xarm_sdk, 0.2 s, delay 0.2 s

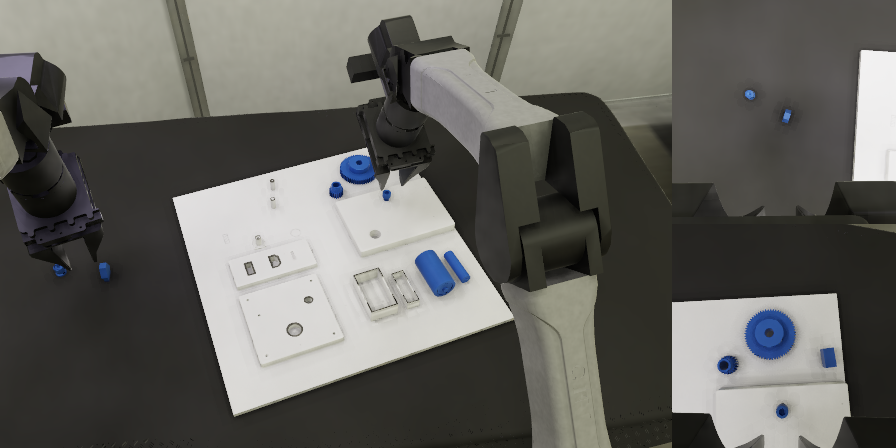R 505 -186 74, 43 6 -90, 12 -99 0, 29. L 376 220 142, 34 9 -94, 26 -96 0, 26. Camera -121 -5 711, 66 -10 -75, -16 -99 -1
right.set_servo_cartesian([504.6, -186.0, 74.2, -179.9, -26.0, 7.0])
right.set_gripper_position(332)
left.set_servo_cartesian([375.9, 220.2, 142.2, 179.9, -20.5, 15.4])
left.set_gripper_position(304)

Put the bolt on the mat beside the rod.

right.set_servo_cartesian([511.6, -185.2, 55.8, -179.7, -25.6, 6.9])
left.set_servo_cartesian([375.8, 220.2, 142.3, 179.9, -20.5, 15.3])
left.set_gripper_position(301)
